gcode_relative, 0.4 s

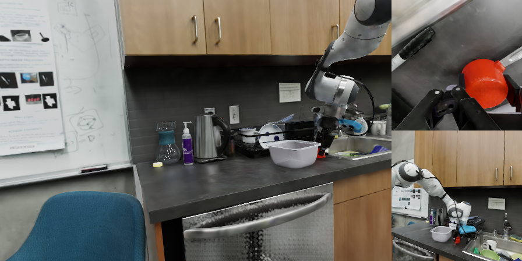R 581 -215 30, 16 28 -95, -81 58 3, 51. Camera -109 665 282, 92 -37 -11, -38 -92 -8

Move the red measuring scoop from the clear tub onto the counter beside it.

G91 G1 X-0.7 Y-0.4 Z-0.8 A-0.1 B0.0 C-0.2 S11.3
